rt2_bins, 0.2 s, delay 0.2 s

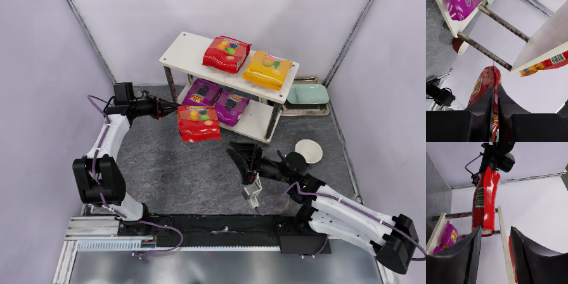R 175 -28 322, 23 97 9, 5 -11 99, 39. L 386 167 281, 47 -79 -39, 55 -8 83, 2. Camera -167 11 973, 50 2 -87, 0 -100 -3

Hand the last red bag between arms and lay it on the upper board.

0 138 137 121 125 131 127 135 127 128 128 127 129 127 255
